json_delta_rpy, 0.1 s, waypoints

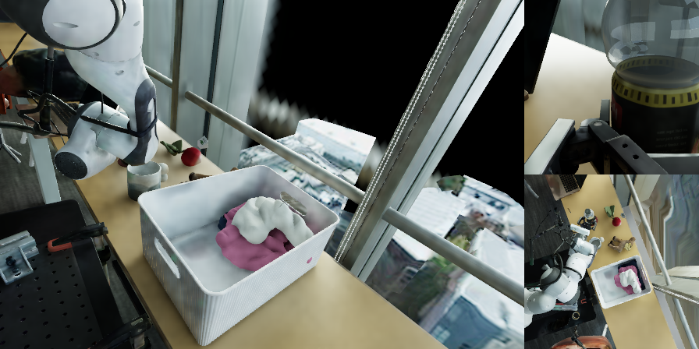R 513 505 111, 57 80 -16, 81 -58 0, 68. Camera 286 -382 512, 62 62 -48, 77 -60 21

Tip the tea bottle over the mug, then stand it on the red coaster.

{"arm": {"position": {"x": 10.6, "y": 5.5, "z": -0.5}, "rotation": {"roll": 2.0, "pitch": -1.1, "yaw": -0.2}, "grip": 0.31}}
